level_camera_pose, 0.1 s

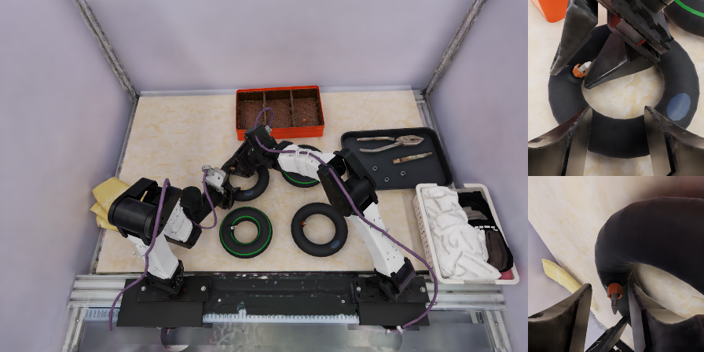R -145 932 552, -63 70 34, 56 71 -42, 35. L -142 926 481, 55 22 81, 83 1 -56, 50. Camera 979, -3 88 48, 100 4 0
R464733388437570534556571458035 L465731370555522581583501444050

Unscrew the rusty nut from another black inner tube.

R465732389437570534553571454034 L463738367554531579583498444050
